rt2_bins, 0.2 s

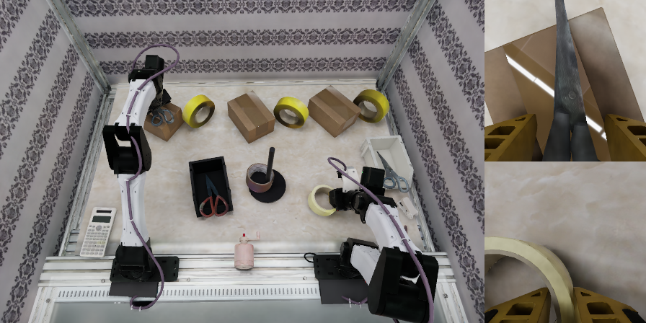R 220 -300 37, 50 21 -84, 17 -98 -15, 14. L 556 331 101, 34 28 -90, 62 -78 -1, 48. Camera -169 3 961, 49 1 -87, -1 -100 -1

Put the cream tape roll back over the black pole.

0 128 128 128 128 128 128 255 122 125 142 128 128 128 123
